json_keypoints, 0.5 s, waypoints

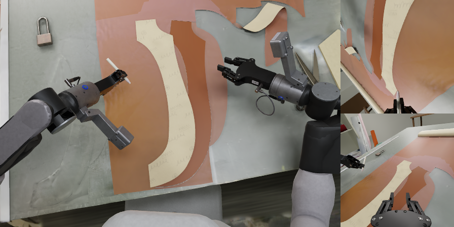R 483 -143 128, 51 79 -34, 74 -60 -29, 29. L 452 142 113, 59 -39 -71, -33 68 -65, 7. Camera 143 0 851, 27 1 -96, 1 -100 -1
{"right": {"points": [422.0, -238.2, 169.0, 464.6, -128.6, 135.0, 500.8, -157.9, 120.7]}, "left": {"points": [381.4, 188.5, 198.1, 448.0, 151.1, 104.7, 456.9, 132.8, 122.1]}}

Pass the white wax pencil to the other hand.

{"right": {"points": [448.3, -190.3, 164.2, 478.2, -74.5, 138.4, 514.5, -98.2, 118.1]}, "left": {"points": [396.4, 98.2, 177.6, 471.3, 51.6, 95.7, 472.5, 36.0, 108.1]}}
